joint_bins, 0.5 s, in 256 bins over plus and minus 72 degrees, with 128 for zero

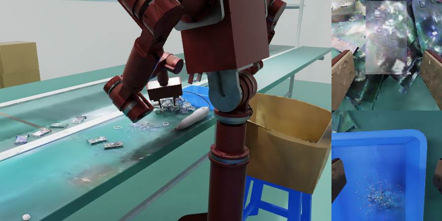R joints 129 -66 -82 -115 29 131 7, 322 -407 106, 21 2 -98, -1 -100 -3, 74. L joints 37 107 -5 -78 -24 65 -43, 308 -141 47, 24 -54 -81, -79 -60 16, 54. Camera -444 939 440, 55 -78 -31, -82 -58 0

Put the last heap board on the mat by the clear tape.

128 128 128 128 128 128 128 254 127 127 126 123 128 132 127 111
